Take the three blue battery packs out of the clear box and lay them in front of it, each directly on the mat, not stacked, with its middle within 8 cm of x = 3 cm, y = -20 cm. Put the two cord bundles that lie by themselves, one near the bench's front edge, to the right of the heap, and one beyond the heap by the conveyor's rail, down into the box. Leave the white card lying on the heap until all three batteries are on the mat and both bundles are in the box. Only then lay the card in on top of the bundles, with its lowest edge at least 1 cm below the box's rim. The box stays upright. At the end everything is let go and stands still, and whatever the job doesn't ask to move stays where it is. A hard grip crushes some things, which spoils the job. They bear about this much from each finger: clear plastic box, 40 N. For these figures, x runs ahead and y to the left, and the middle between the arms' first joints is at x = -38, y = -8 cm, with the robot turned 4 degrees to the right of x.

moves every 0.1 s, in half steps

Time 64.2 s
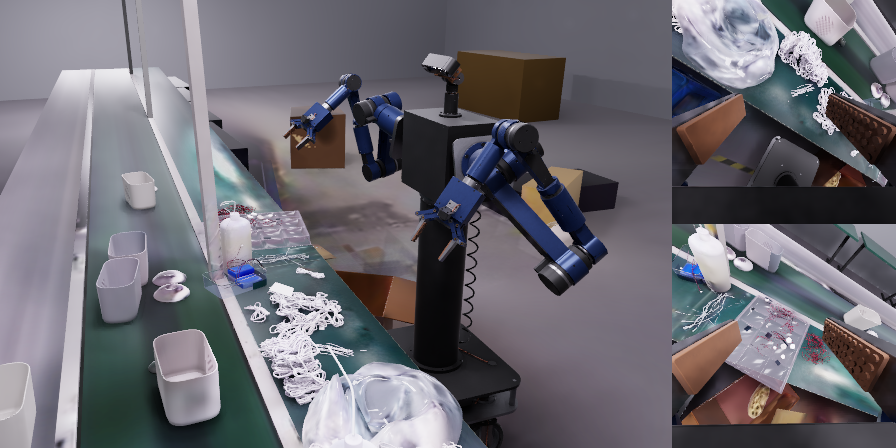C520 R451630815429563470439465571076 L550645586446582482427465559075

R500502496 L495504509503494499500
R498504489503496499500 L486506520504490500500
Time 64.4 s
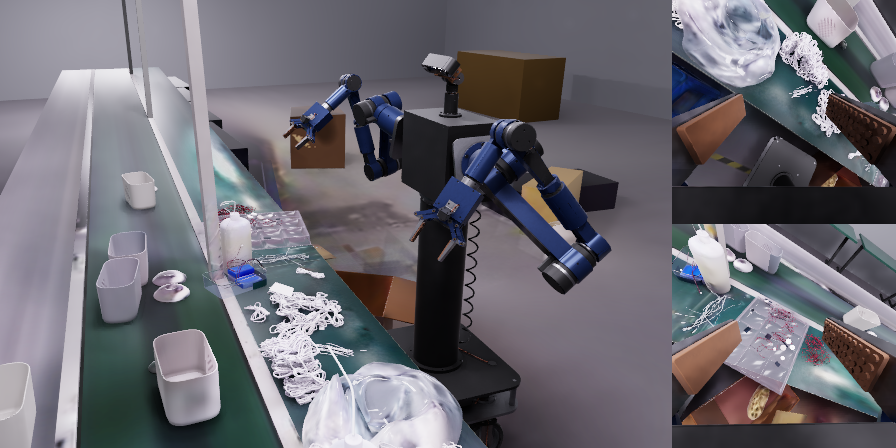C520 R451630814428563470439465571076 L549645586446582481425464555075

R501510487503494497500 L484512526505490498500
R504514491503496497500 L481514527508488497500
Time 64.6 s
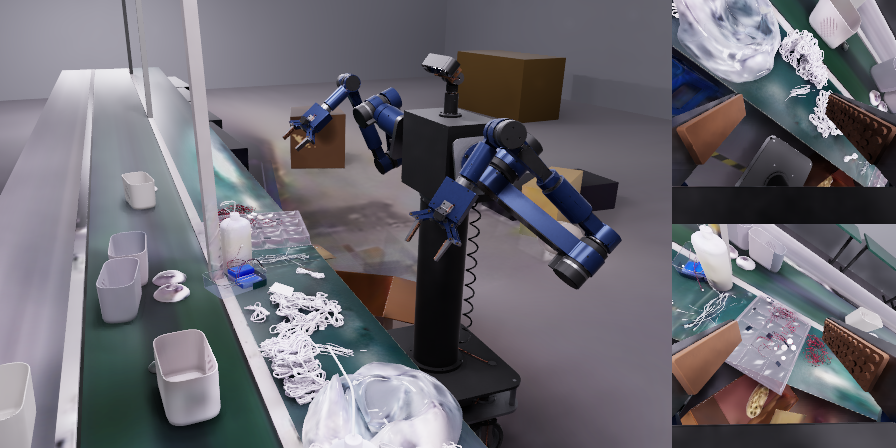C520 R451631812429564470438464569076 L547646589448583481422463550075

R502514488503496497500 L480514529508486497496
R498510482503494497500 L482514532508486497500
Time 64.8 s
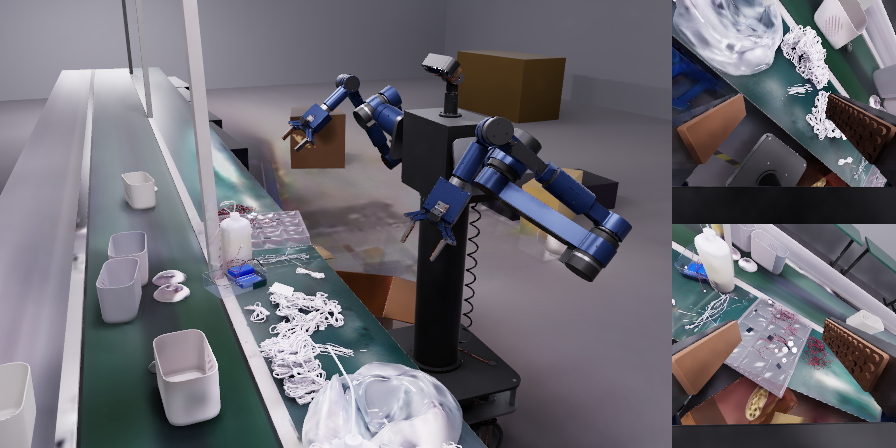C520 R450631810430564468436464568076 L544648592450584480419462544074

R498518478506492496500 L479514533508486497494
R499524470507490494500 L476514534508484497500
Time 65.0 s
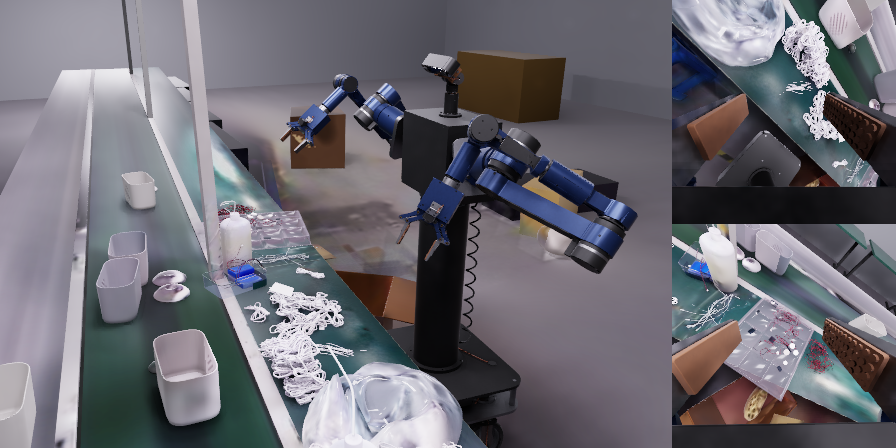C520 R450633807431565467434463565076 L542649596452585480415461537071

R500534455510486491500 L478514535508486497500
R497536441511482493500 L478514535506488496500
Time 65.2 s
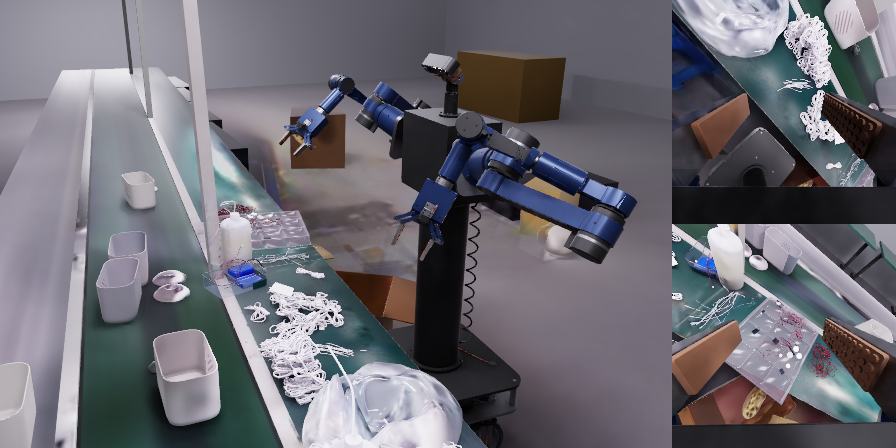C520 R449635801434567465429462560076 L540651600454587480413461530070

R497544435514480490500 L478514535508486497495
R493542427514476490500 L477516538508486497495
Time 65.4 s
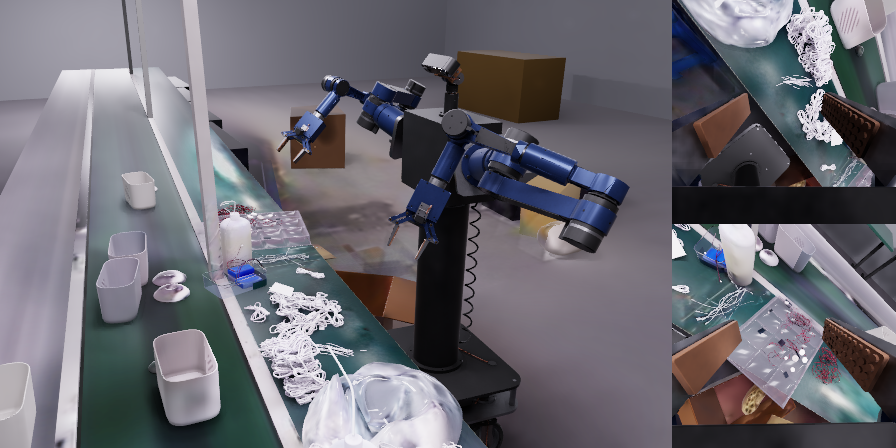C520 R448640794440571464424462552076 L537653603457588480411461523067

R496542421515472493500 L474516539510484495494
R497540424514476492500 L474516539510484495500
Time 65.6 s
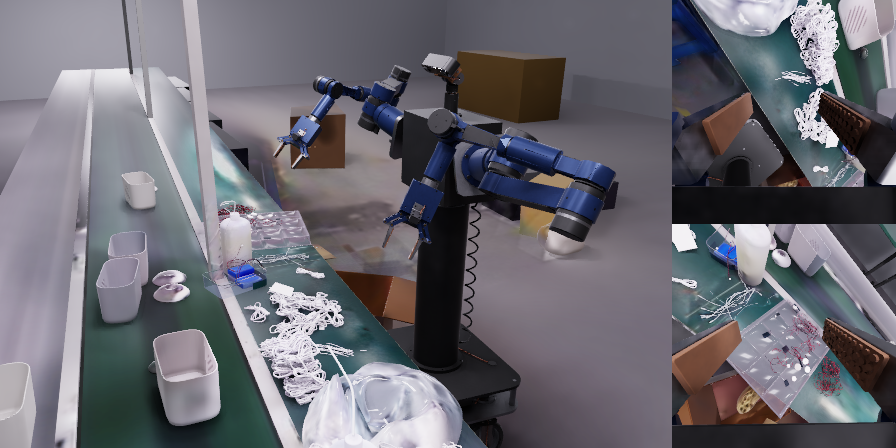C520 R447644786444574462419461544076 L535654607459589481409462514064

R495540423514476492500 L472518545510482495500
R494540419514474492500 L469520548510478495500
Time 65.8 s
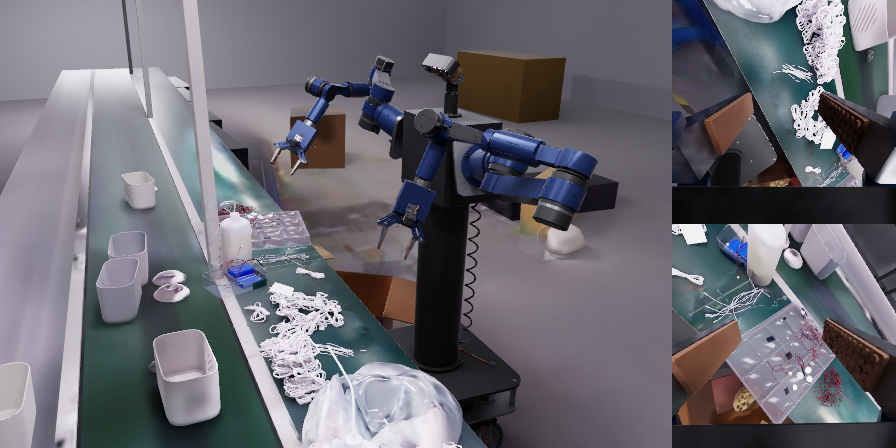C520 R446648778450577462414461534076 L531656612462591481407462504063

R496544415514472492500 L468522552512478496493
R495544412514472492500 L464522555515476495493
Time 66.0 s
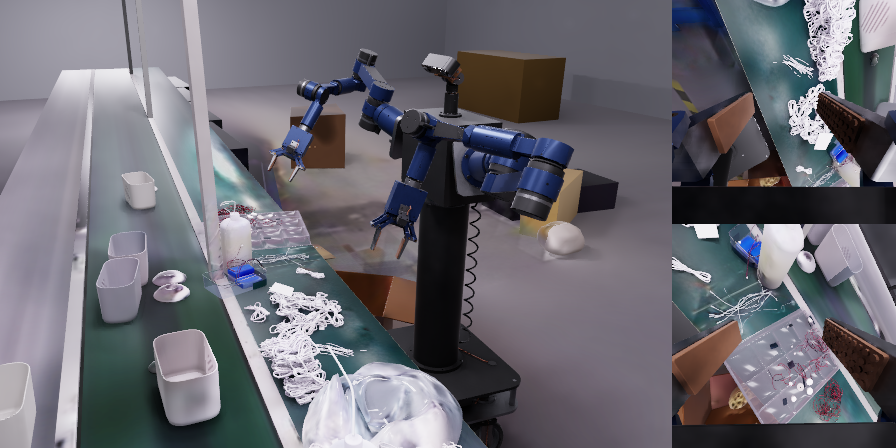C520 R445652769455580461411462524076 L528659617465592482407464492059

R494546408516472491500 L461526562515470493491
R492548403516470491500 L457530569517466494495
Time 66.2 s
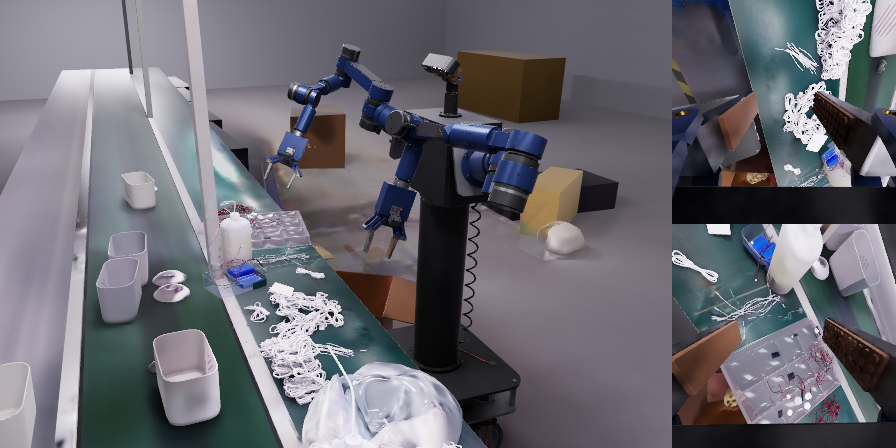C520 R443656759461584462408463512076 L523662624470594484409467477054

R495550395517468489500 L453532574519466494493
R495552393517468489500 L451530573521464495495
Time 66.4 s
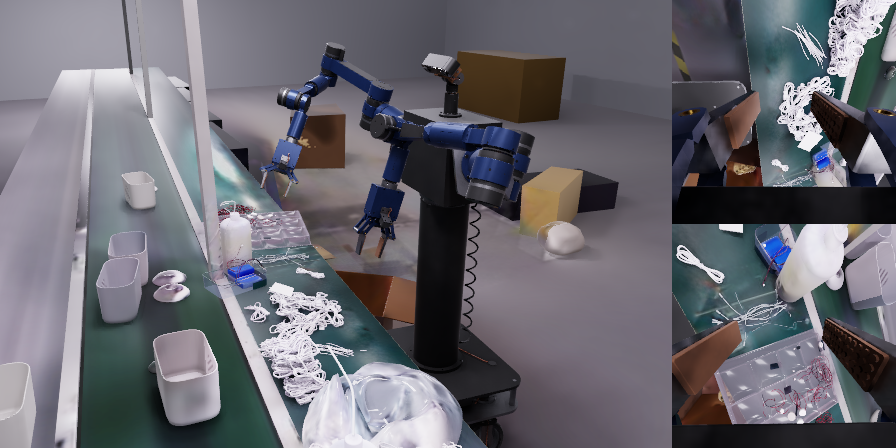C520 R441662749469588463406466498076 L518665632473596488412471462050

R497554383517466489500 L453532574520464493492
R498554386519466488500 L452532576520464493495
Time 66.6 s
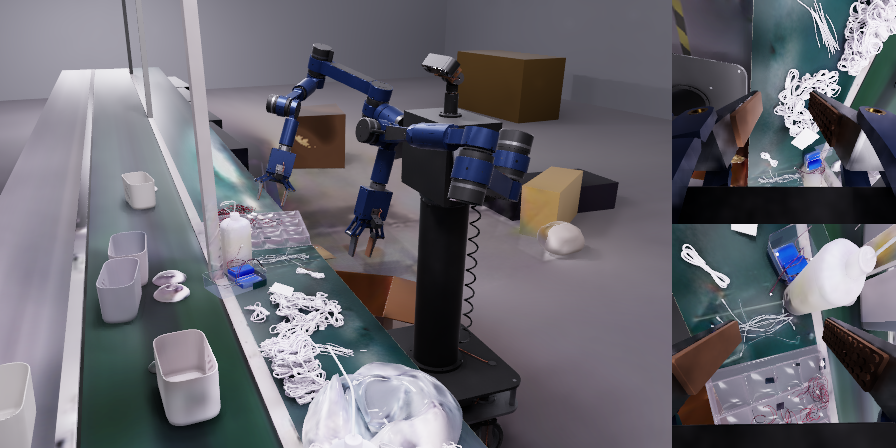C520 R440667737477591466406470483076 L512669640477597492418476447046

R499554380519464488500 L451532578519464494492
R496552381517466489500 L453534574519464494495
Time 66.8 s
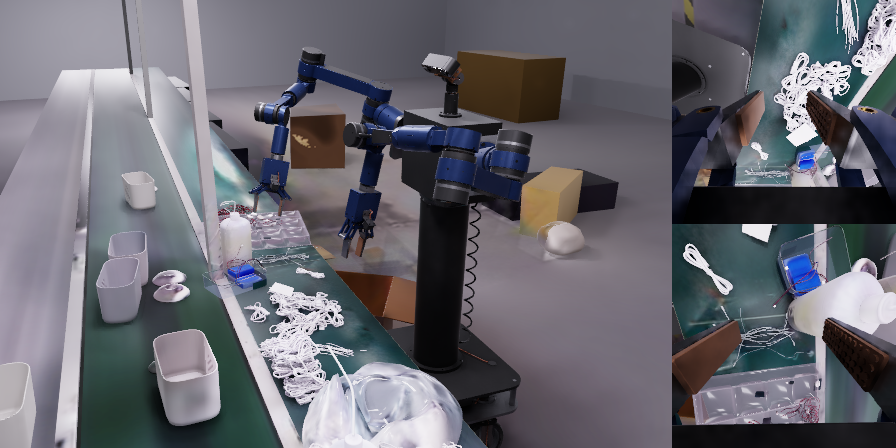C520 R439673724485594471408475469076 L507672648480598496427483434041

R489548393516470491500 L456534571519466494493
R488546401516472491500 L461532569519468494500
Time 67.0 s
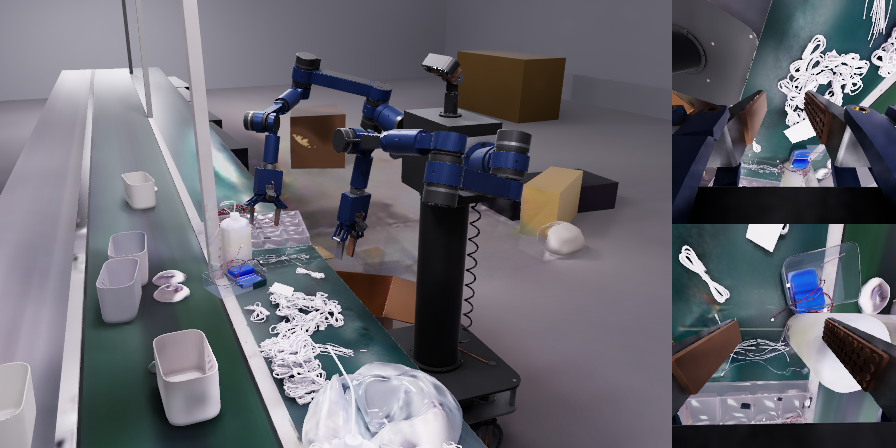C520 R437678714491597476412481456076 L502676656483598501436489424038

R478540412509480493500 L468532563512478496500
R471538423504488495500 L470532557508486497500
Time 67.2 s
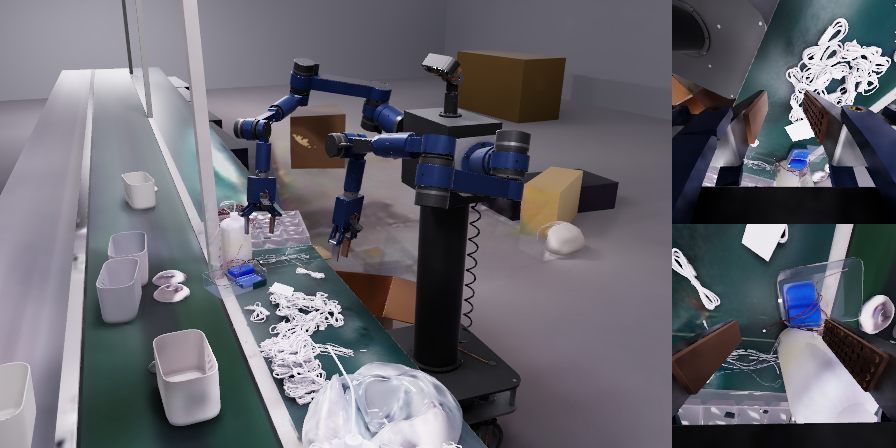C520 R434682705494597478415484450076 L499680662484599504442494419036

R463536433503492497500 L473530554507490498500
R449532438503496497500 L474530552505490498500
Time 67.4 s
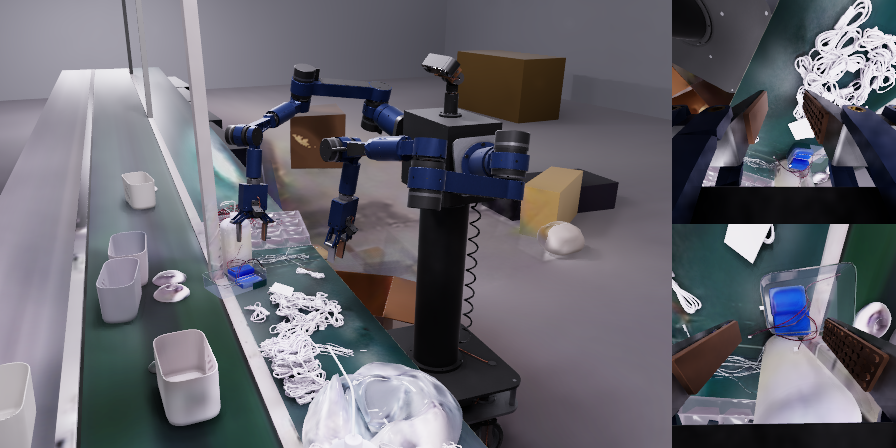C520 R429685699495598480416485447076 L496683668485599505446496416036

R462526449503496497500 L477530549505492498500
R464520459 L479528545504492500500
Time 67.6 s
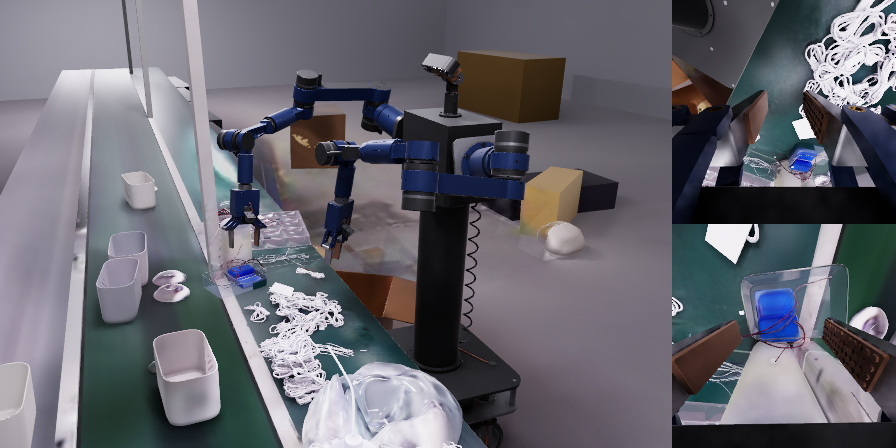C520 R424688694496598481417487446076 L494687673485599507449498414036

R481514471501498498500 L485520535503494499500
R491510484 L489514528503496499500
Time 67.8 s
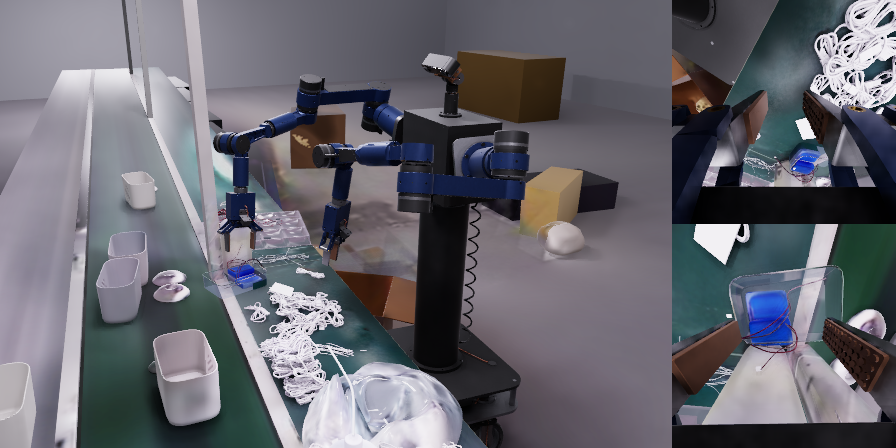C520 R422689692497598482417487445076 L492689676486599507450499413036

R497504490 L492506514
R501502496 L497500503
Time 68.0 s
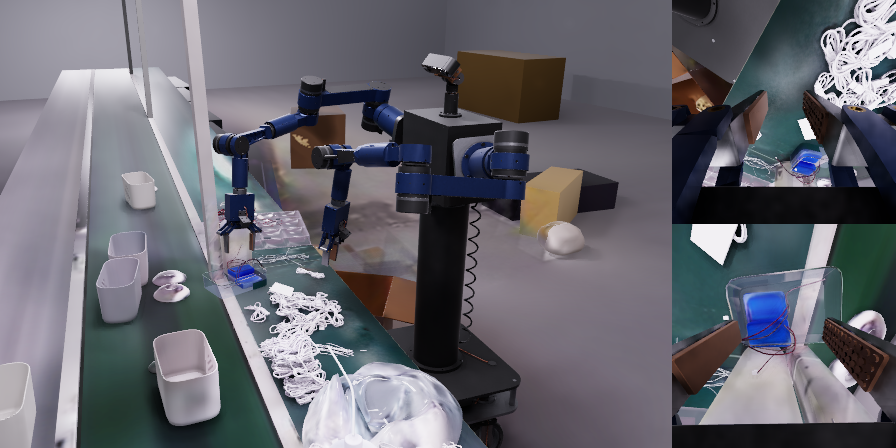C520 R422689691497598482417488445076 L492690678486599508451500413036

hold
hold
R502510507502496501500
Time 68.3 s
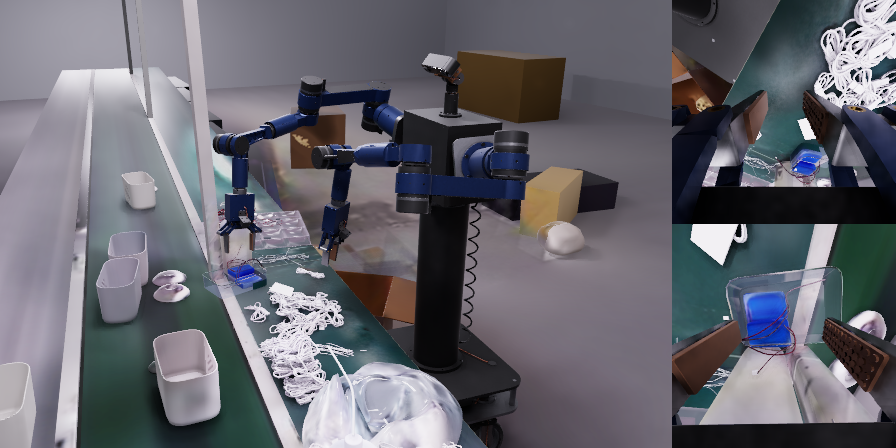C520 R422690691497598482418488445076 L492690678486599508451500413036

R503522516506490502500
R501536513504492501500
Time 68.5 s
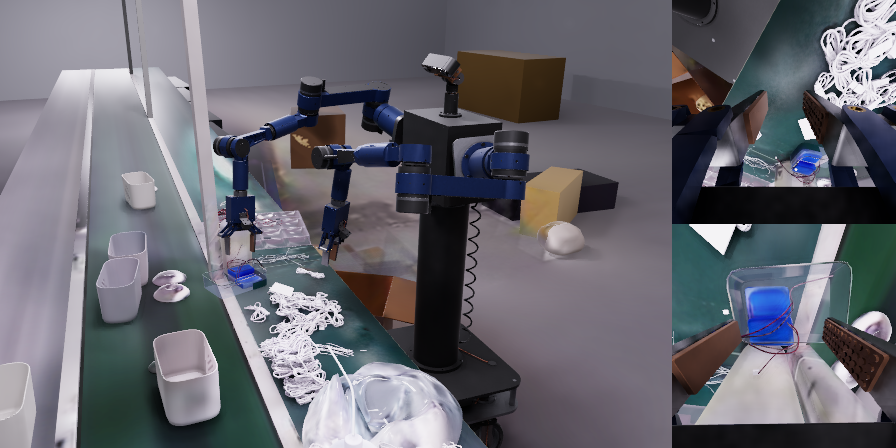C520 R422693693497599484420488442076 L492690678486599508451500413036

R501544509502496501500
R503538503
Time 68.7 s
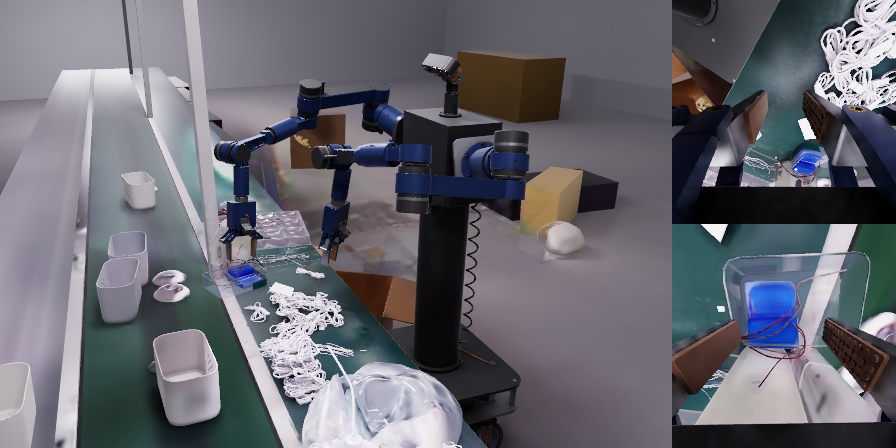C520 R423697694497599485421489440076 L492690678486599508451500413036

R503528497
R503516499
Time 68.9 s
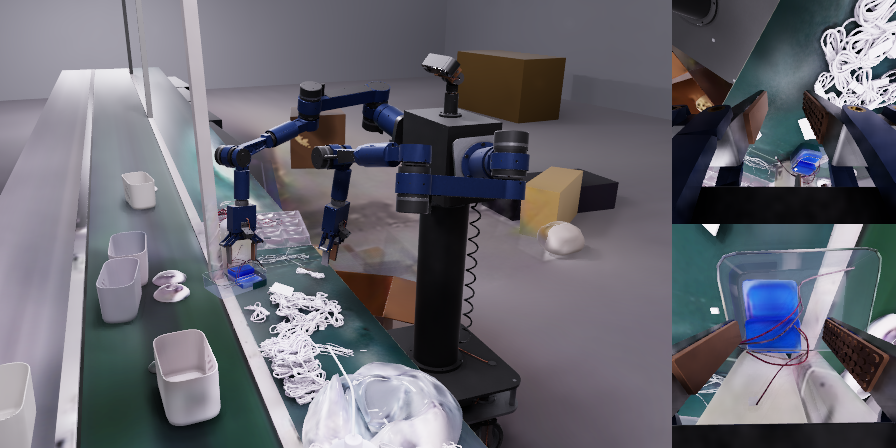C520 R423700693497599485421489440076 L492690678486599508451500413036

R502504501
hold
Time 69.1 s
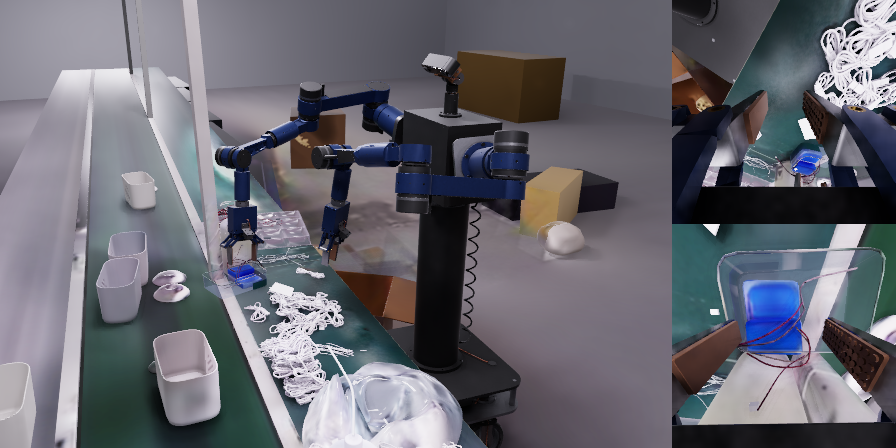C520 R423700693498599485421489440076 L492690678486599508451500413036

hold
hold
R500510500499498502500
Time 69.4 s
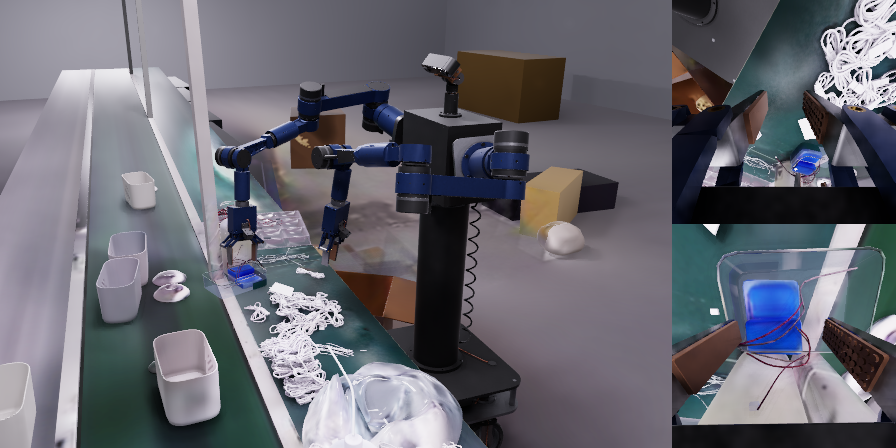C520 R423700693497599485421488440076 L492690678486599508451500413036

R501518503
R507518505
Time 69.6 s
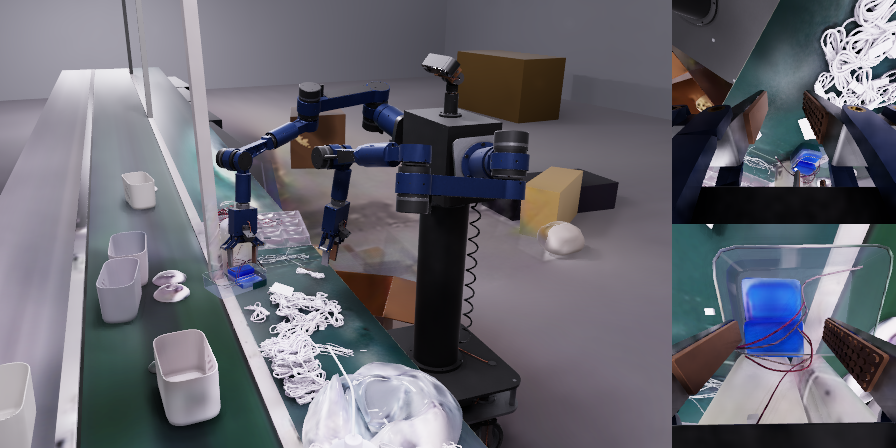C520 R424702694497599484422488439076 L492690678486599508451500413036

R507516503
R509514504
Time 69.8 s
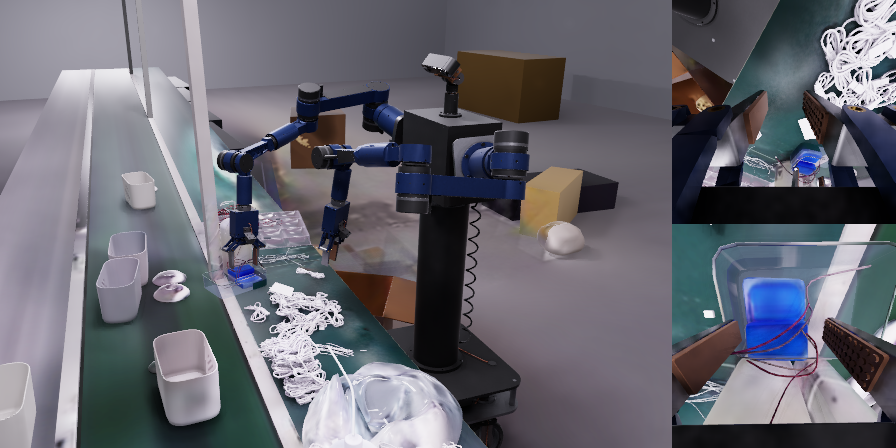C520 R424704694497599484422488439076 L492690678486599508451500413036

R512514507
R512514509
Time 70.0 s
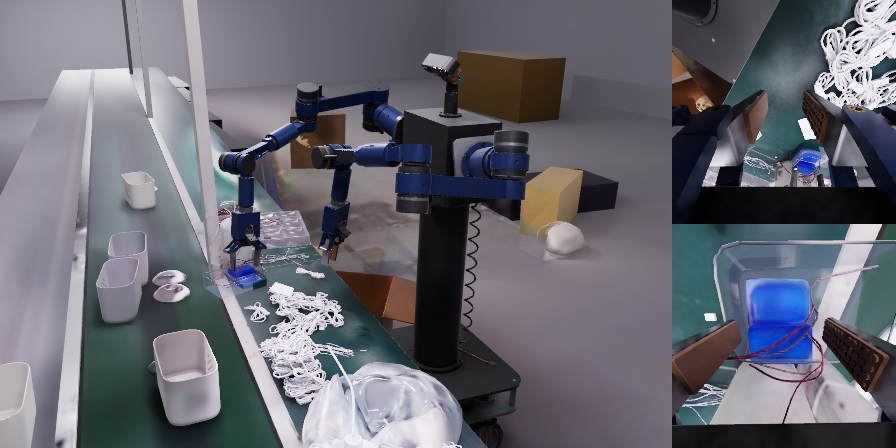C520 R425705694496599484422487439076 L492690678486599508451500413036

R510512508
R505506504
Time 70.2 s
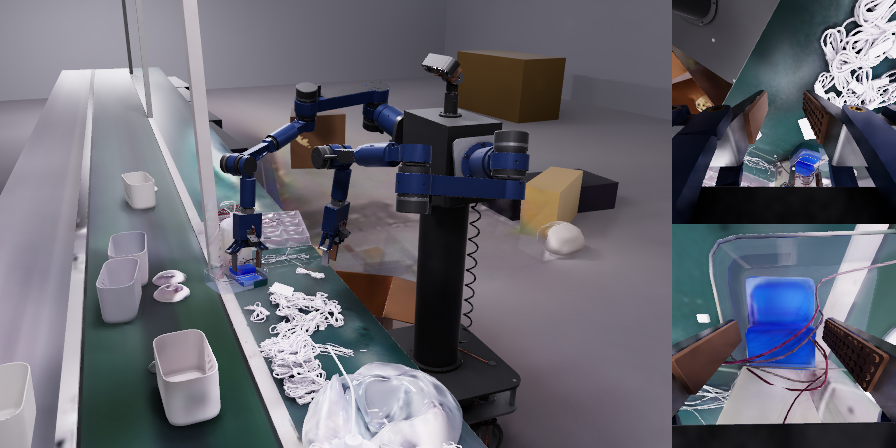C520 R426706695496599484422487439076 L492690678486599508451500413036

hold
hold
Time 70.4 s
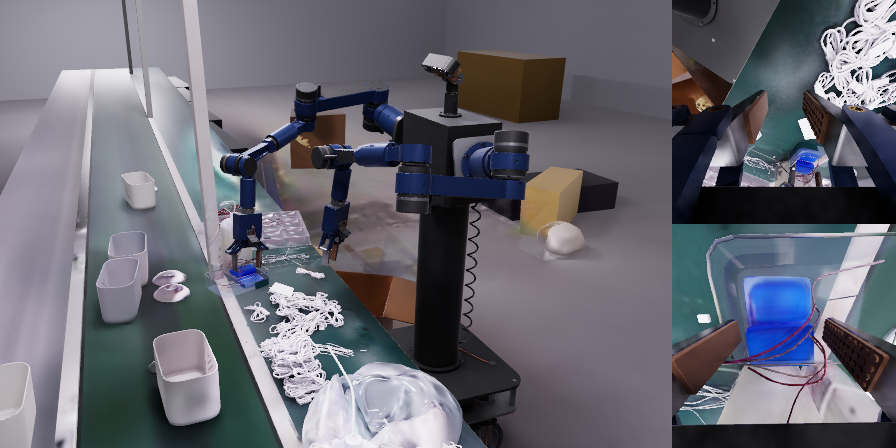C520 R426706695496599484421487439076 L492690678486599508451500413036

hold
hold
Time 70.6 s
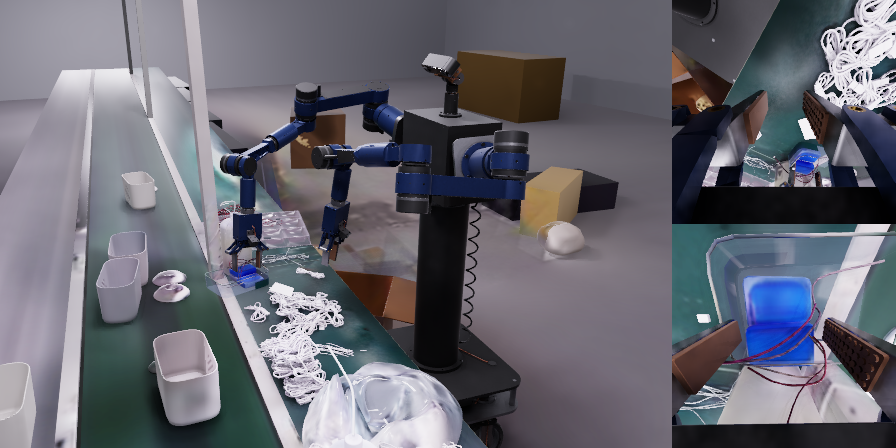C520 R426706695496599484422487439076 L492690678486599508451500413036

R500506500
R498512499498500499500
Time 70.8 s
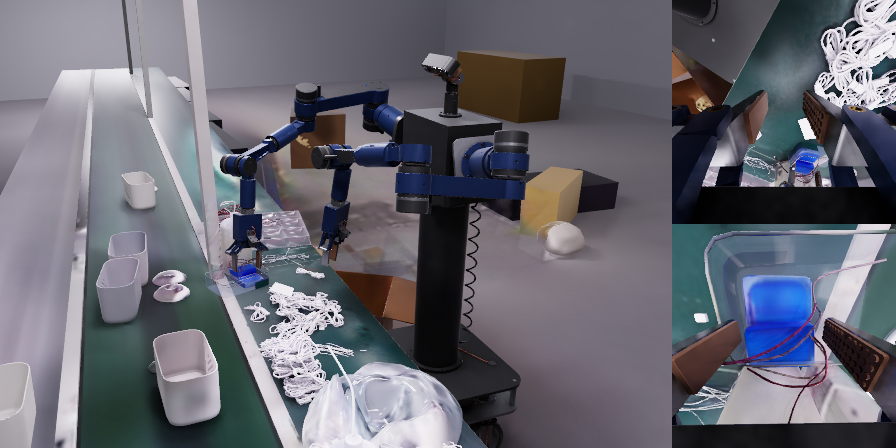C520 R426707695496599484422487439076 L492690678486599508451500413036

R498514499
R498514499
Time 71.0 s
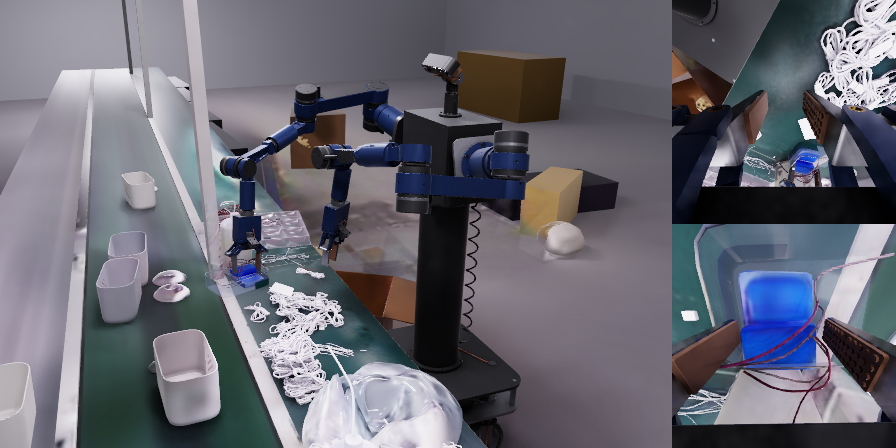C520 R426709695497599484422487439076 L492690678486599508451500413036

R499508497500500500495
R501502498500500500495
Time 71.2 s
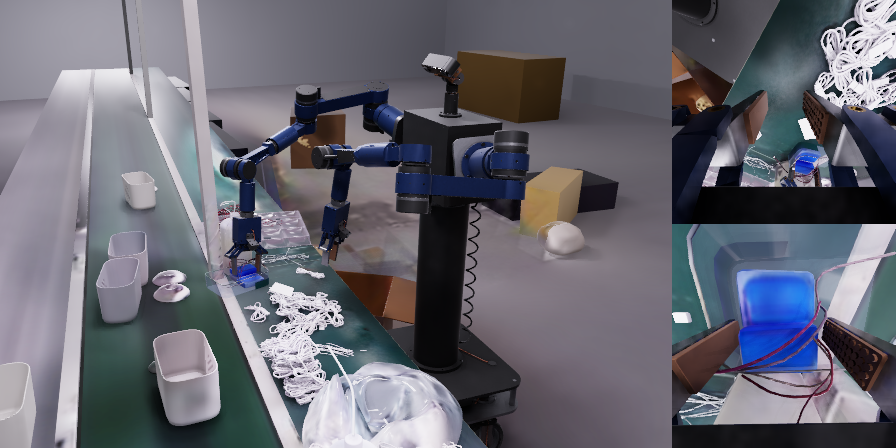C520 R426709695497599484422487439074 L492690678486599508451500413036

R500500500500500500489
R500500500500500500489
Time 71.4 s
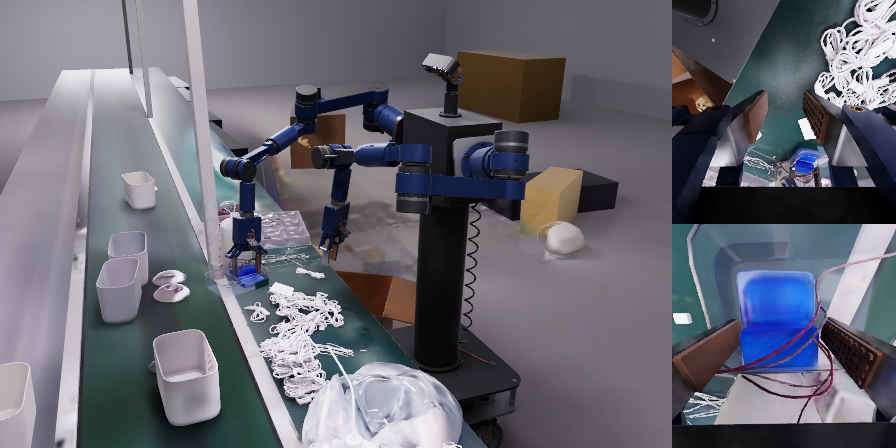C520 R426709695497599484422487439073 L492690678486599508451500413036

R500500500500500500495
R500500500500500500495
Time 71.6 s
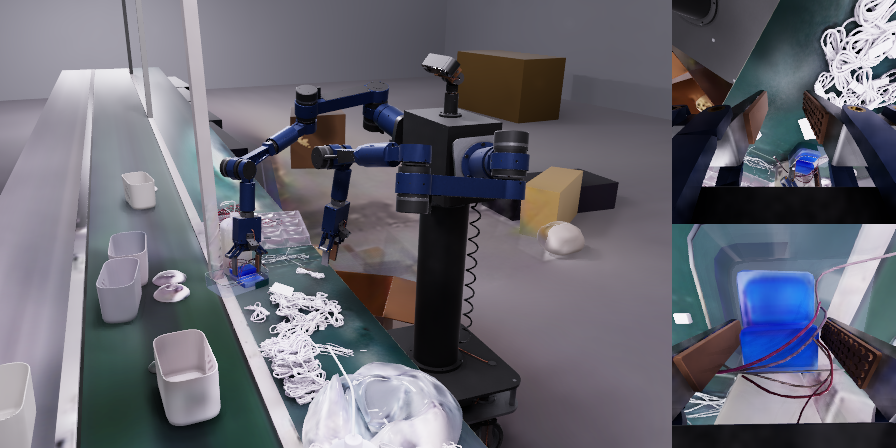C520 R426709695497599484422487439073 L492690678486599508451500413036

R500500500500500500495
R500500500500500500505
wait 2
R497488497
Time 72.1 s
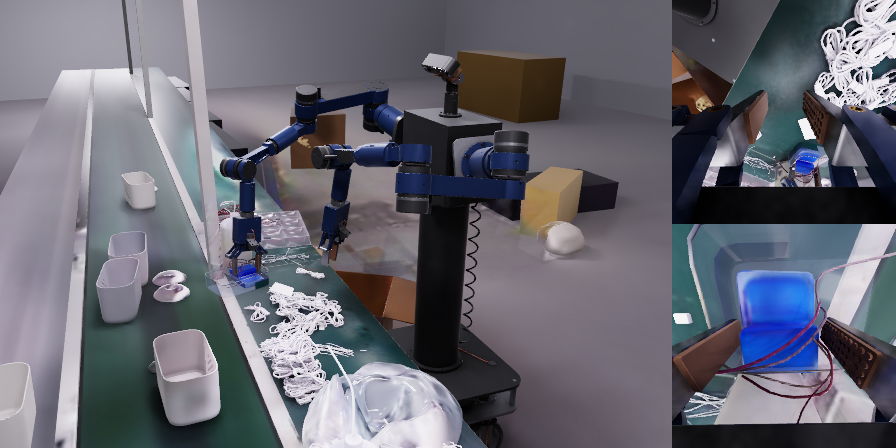C520 R426709695497599484421488439073 L492690678486599508451500413036

R492476493
R498452495
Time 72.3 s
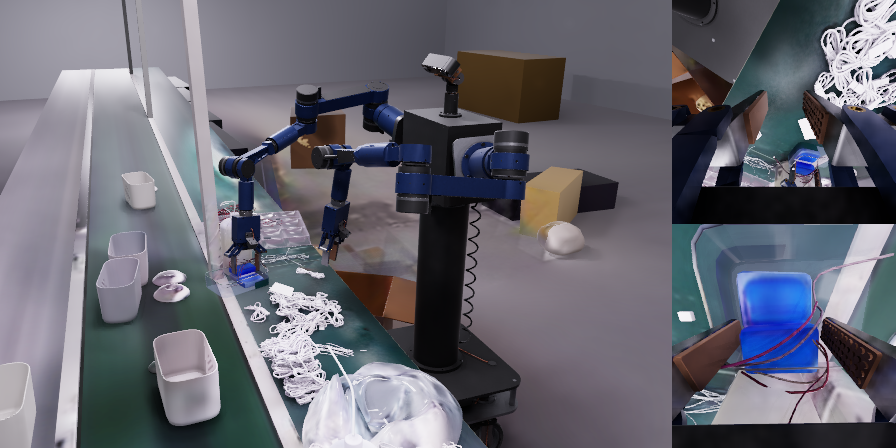C520 R426707695497599484421488439073 L492690678486599508451500413036

R503432497
R535450503500508500500
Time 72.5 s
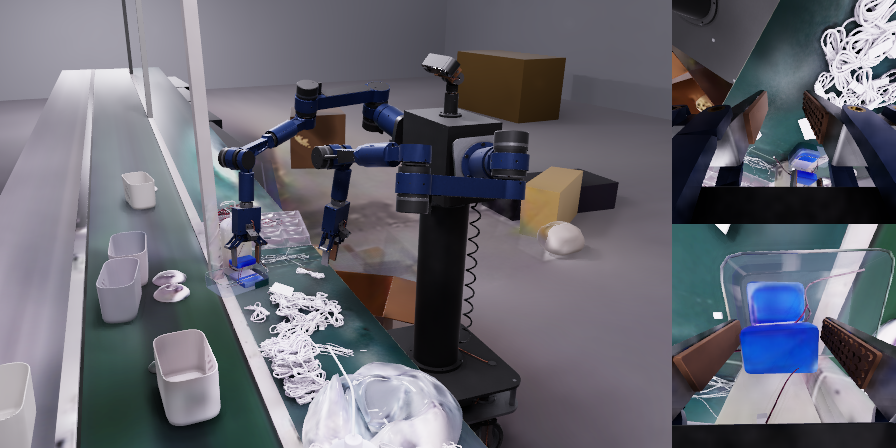C520 R428700695497599484420488441073 L492690678486599508451500413036

R567474510499518502500
R588490521499522502500
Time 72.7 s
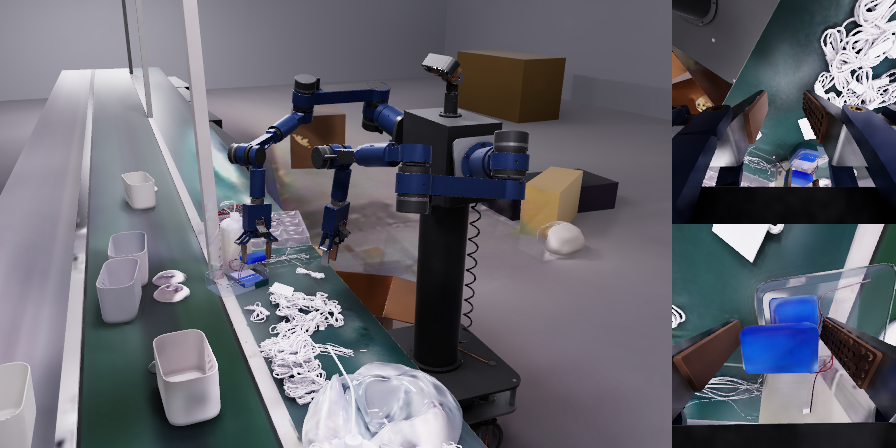C520 R437699696496599485416488448073 L492690678486599508451500413036

R607498521500524500500
R604518518500520500500
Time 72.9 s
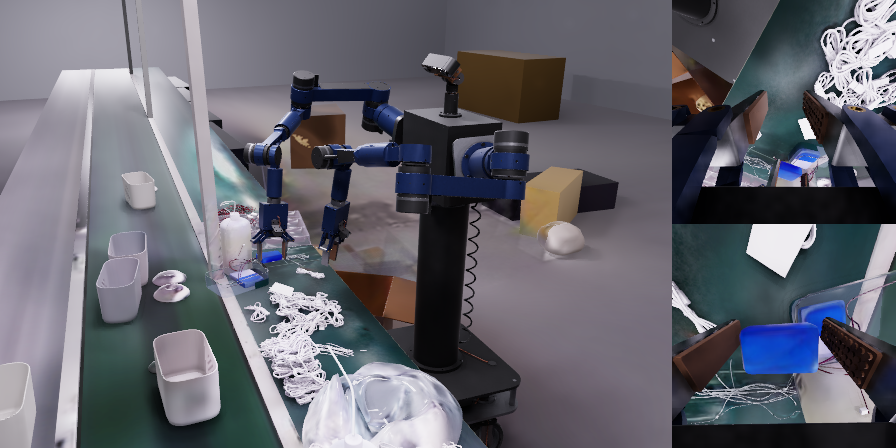C520 R448699698494599485411488456073 L492690678486599508451500413036

R587532518500518500500
R551552513500510500500
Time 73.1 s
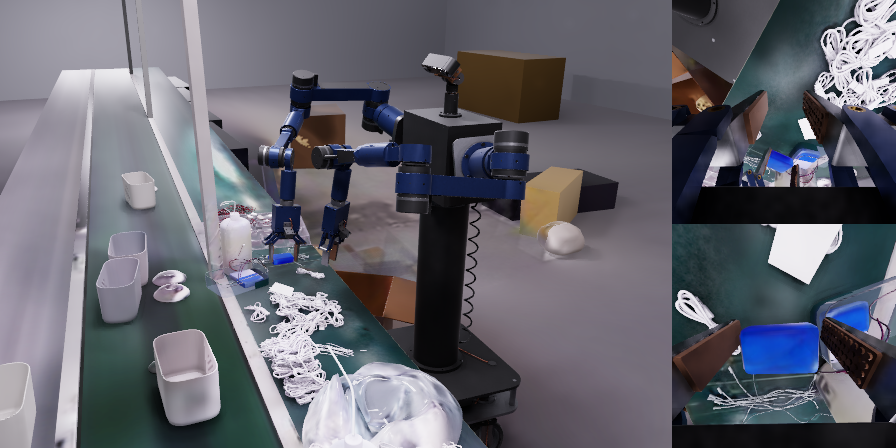C520 R456702699493599485409487461073 L492690678486599508451500413036

R521568506
R509556504
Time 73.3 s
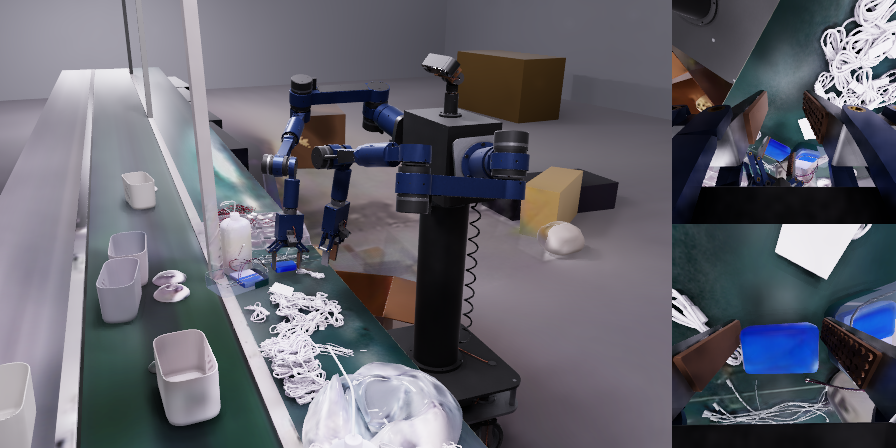C520 R457710700492599485409487462073 L492690678486599508451500413036

R505538504
R502522501
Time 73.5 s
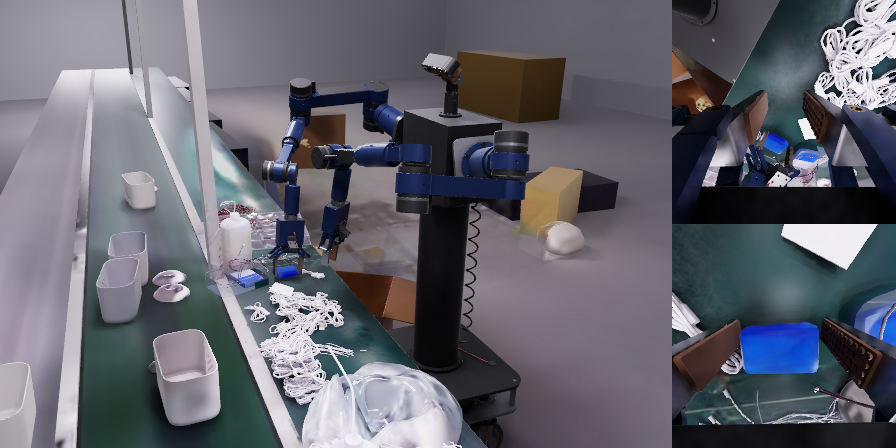C520 R458714701493599485408488462073 L492690678486599508451500413036

R502514501
R502506501500500500514
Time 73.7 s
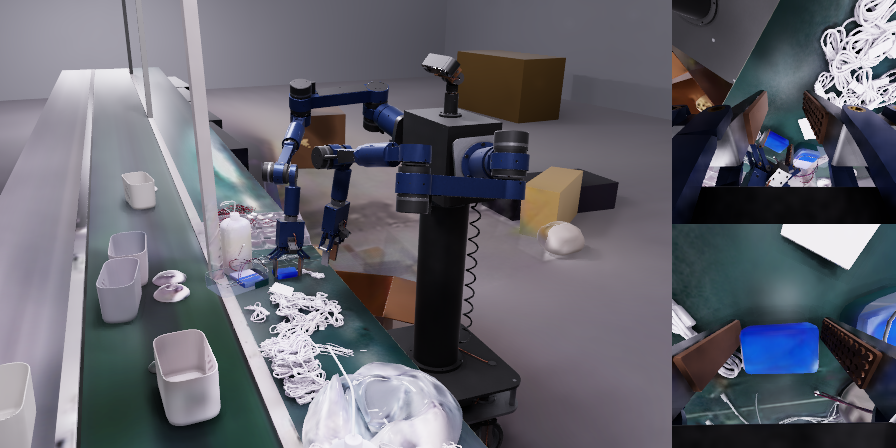C520 R457714700493599485408487462073 L492690678486599508451500413036

hold
hold
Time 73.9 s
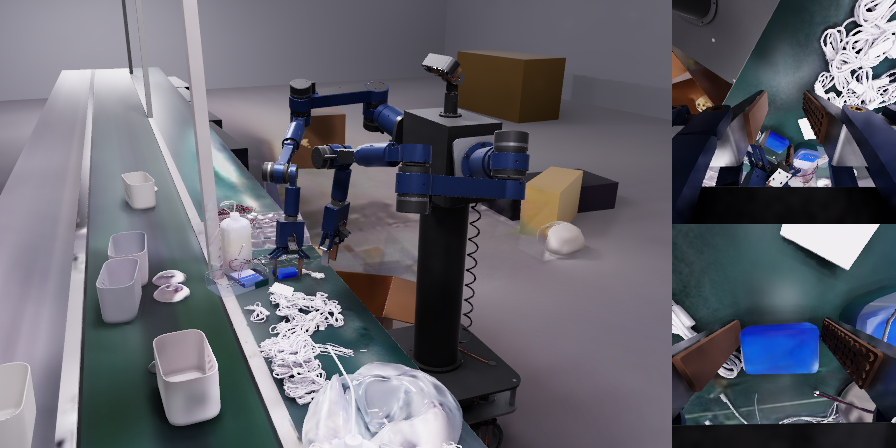C520 R457714700493599485408487462074 L492690678486599508451500413036

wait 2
R500506500505500487500
R502510501512500475500
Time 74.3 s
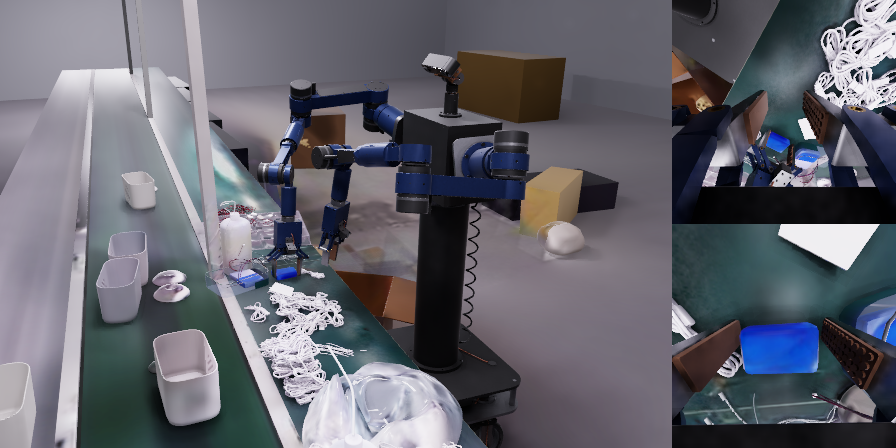C520 R457715700499599488408494461074 L492690678486599508451500413036

R501506498506502483500
R501502496
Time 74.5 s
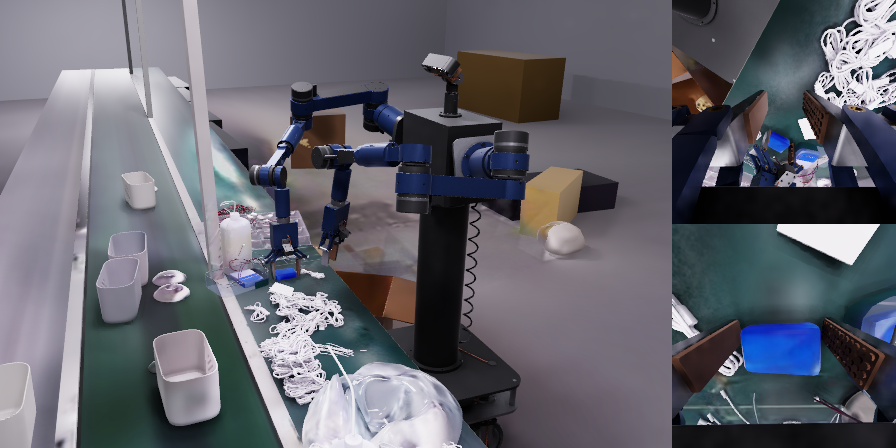C520 R457715700503599489408499462074 L492690678486599508451500413036

hold
hold
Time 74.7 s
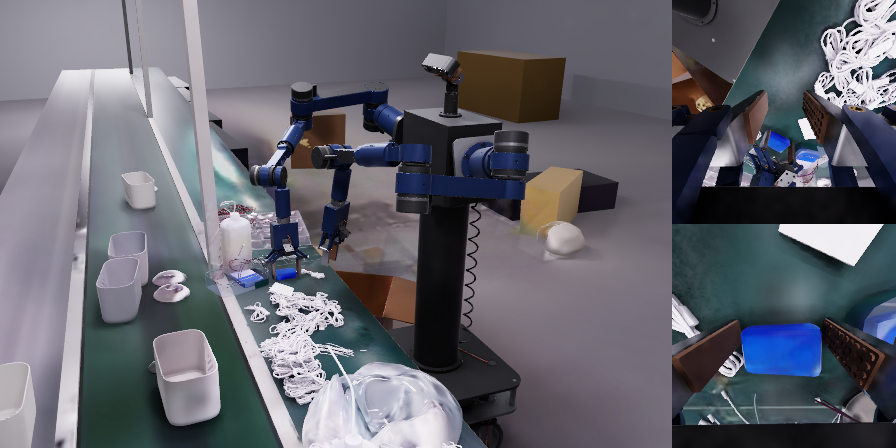C520 R457715700503599489408499461074 L492690678486599508451500413036

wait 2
R500480500 L495504513
R498458499 L490508526
